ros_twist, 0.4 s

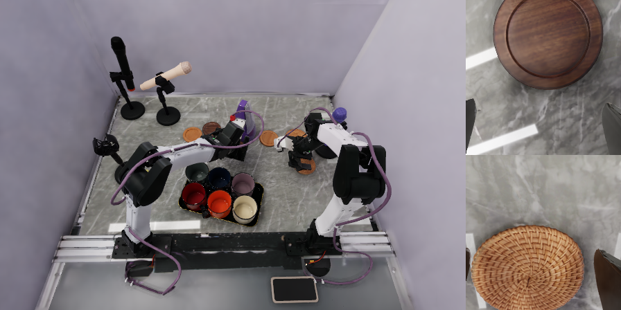R 338 -289 49, 7 34 -94, 100 0 8, 88. L 375 -14 63, 62 -24 -75, -35 -94 1, 88. Camera -124 7 858, 51 -3 -86, -2 -100 2

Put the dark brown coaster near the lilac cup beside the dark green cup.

right_twist: {linear: {x: -0.001, y: 0.000, z: -0.001}, angular: {x: 0.00, y: 0.00, z: 0.00}}
right_gripper: {position: 0.089}
left_twist: {linear: {x: 0.004, y: -0.010, z: -0.029}, angular: {x: -0.01, y: -0.01, z: 0.00}}
left_gripper: {position: 0.089}
